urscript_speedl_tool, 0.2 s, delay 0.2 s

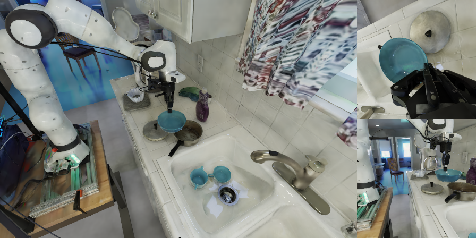R -45 593 705, 3 97 -24, -18 25 95, 2. Camera 739, 0 68 73, 100 0 0

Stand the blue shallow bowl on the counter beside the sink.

speedl(in_tool([-0.002, 0.135, -0.010, 0.01, -0.05, -0.20]), a=5)
rq_move(254)
